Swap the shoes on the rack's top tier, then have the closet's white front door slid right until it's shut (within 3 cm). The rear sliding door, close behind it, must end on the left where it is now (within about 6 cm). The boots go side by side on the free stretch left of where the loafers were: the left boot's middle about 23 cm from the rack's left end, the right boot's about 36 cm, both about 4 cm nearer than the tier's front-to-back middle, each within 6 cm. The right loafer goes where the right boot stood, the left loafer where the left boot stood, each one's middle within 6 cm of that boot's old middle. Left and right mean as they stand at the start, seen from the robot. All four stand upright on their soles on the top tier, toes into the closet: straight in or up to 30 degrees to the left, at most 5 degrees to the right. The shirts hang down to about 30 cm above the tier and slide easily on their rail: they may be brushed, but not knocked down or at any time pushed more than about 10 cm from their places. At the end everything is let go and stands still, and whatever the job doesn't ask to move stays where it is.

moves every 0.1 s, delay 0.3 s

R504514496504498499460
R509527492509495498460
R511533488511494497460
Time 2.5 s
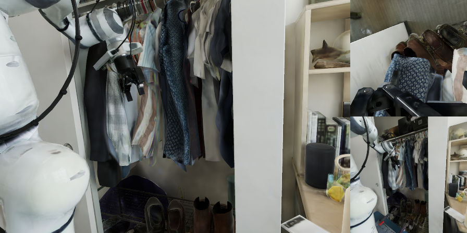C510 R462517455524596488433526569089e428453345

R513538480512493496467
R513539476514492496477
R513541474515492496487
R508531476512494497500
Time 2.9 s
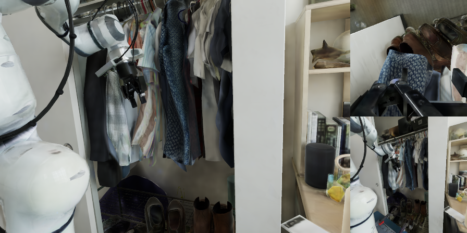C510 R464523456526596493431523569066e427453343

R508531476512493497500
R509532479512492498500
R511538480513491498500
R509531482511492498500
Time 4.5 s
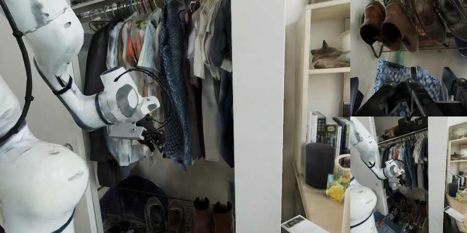C510 R480568444528588539414505551043e423454330

R520537501502490499500
R520538504502489499500
R522541505502488499500
R518534506501490500500
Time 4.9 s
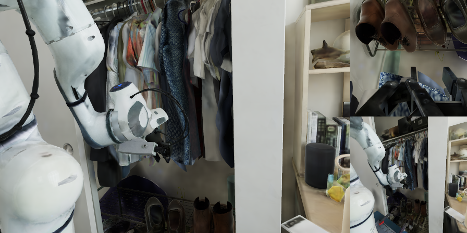C510 R485579443526586545410504544043e430453340

R520535509501490500500
R522536513501488500500
R525539514500487499500
R522533513500489500500
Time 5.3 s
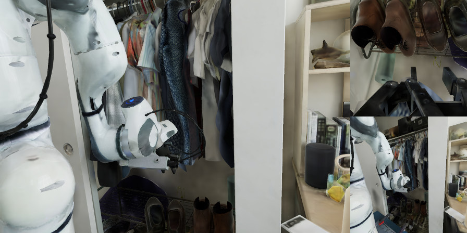C510 R490588442522585547407504536043e440454350

R525535513500489500500
R526536514499488500500
R530540514499487499500
R526533513500489499500
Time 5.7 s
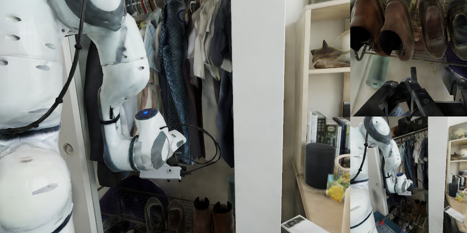C510 R494598444517586548404504527043e454459359

R527535514499489500500
R526535515498488500500
R527535515497488500500
R526532514497489500500
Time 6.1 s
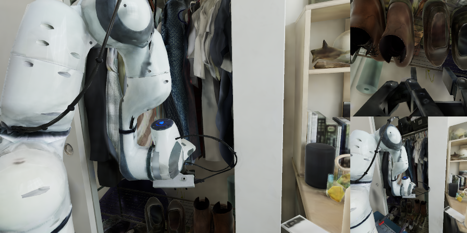C510 R501610446511587548401504516043e468467364

R523528514497490500500
R519524513498491499500
R517520512498493499500
R514516510499494499500
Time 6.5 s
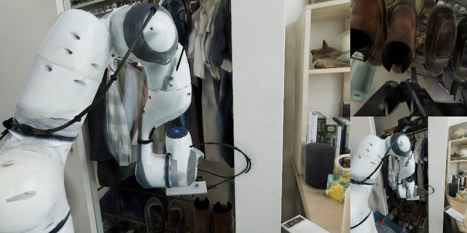C510 R507619448505589546400503506043e480475365

R511513509499494499500
R511510507499495499500
R511509505498495499500
R511509505498495499500
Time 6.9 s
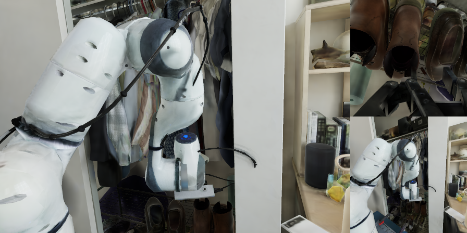C510 R510625450503589545400503500043e487481364

R511508505499495499500
R510506504499496499500
R508504503
R506502502
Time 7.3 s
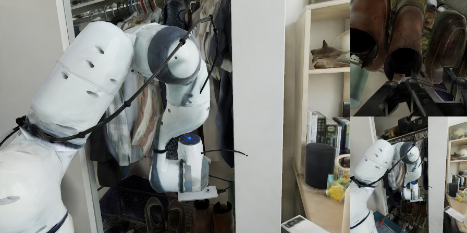C510 R512627451501590544400503496043e491484363

R505501502
R504500502
R504500501
R503500500
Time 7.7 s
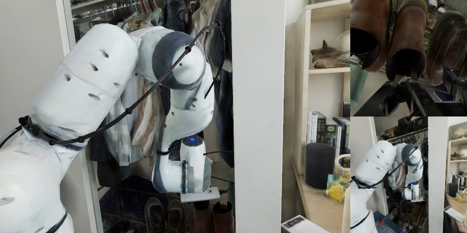C510 R513629452500590543400503495043e493486362

hold
hold
hold
hold
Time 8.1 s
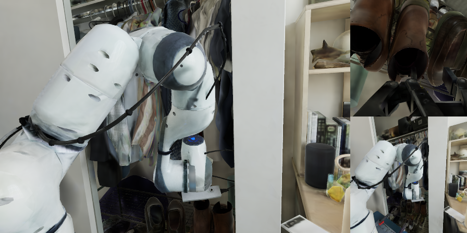C510 R514629452500590543400504493043e493486362

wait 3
R498511507
R497521515500501500500
R497529519
R498532523
R500523519502503500500
R503521517502504500500
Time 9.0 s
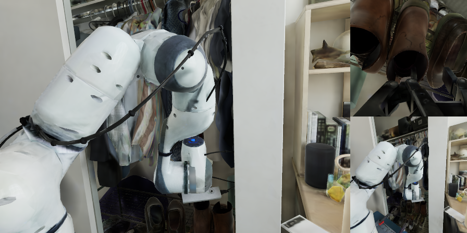C510 R513631453500591542400504492043e493488364

R505518514502504500500
R506517513502504500500
R505512510502503500500
R504511509502503500500
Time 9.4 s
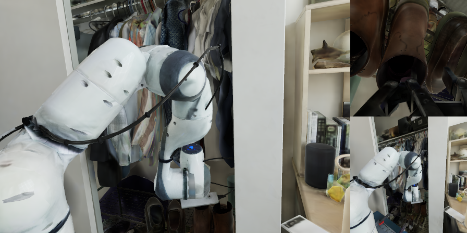C510 R512638457500591542400504491043e494493371

R504509509502503500500
R504509509502503500500
R504509509502503500500
R503509509502503500500
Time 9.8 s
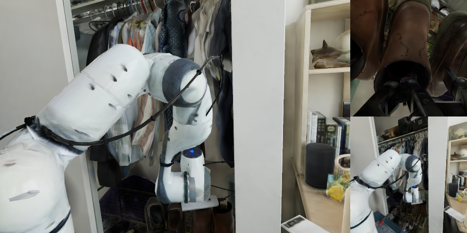C510 R512643459500591542400504491043e494498375

R503510508502503500500
R503507507502503500500
R503505506502503500500
R504502505501503500500
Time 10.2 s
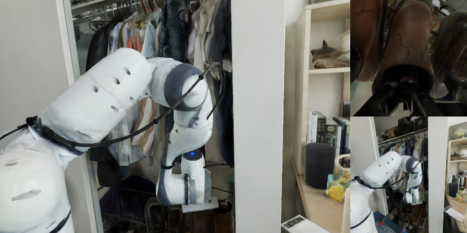C510 R512646461499591542400503492043e495500376

R504500504501503499500
R503500503501503499500
R502500503501503500500
R501499502
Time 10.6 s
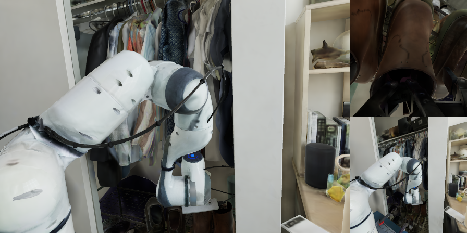C510 R513647462499591542400503492043e495502377

R501499501
R502499500
hold
hold
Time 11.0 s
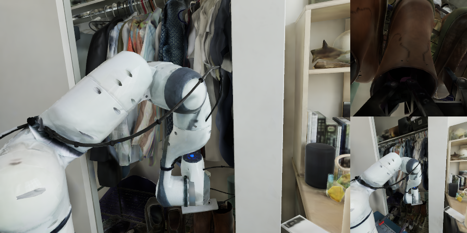C510 R513647462500590543400503493043e494502379

hold
hold
R499500500500500500460
R499500500500500500460
